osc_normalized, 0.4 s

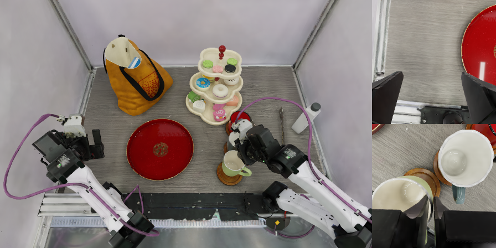R 160 -180 148, 53 36 -77, 57 -82 0, 6. L 162 379 214, 76 7 -64, 9 -100 0, 86. Camera -176 13 961, 50 2 -87, 1 -100 -2

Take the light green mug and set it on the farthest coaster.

[0.004, -0.019, -0.186, -0.006, 0.006, -0.004, 1.00, 0.000, 0.000, 0.000, 0.000, 0.000, 0.000, -1.00]
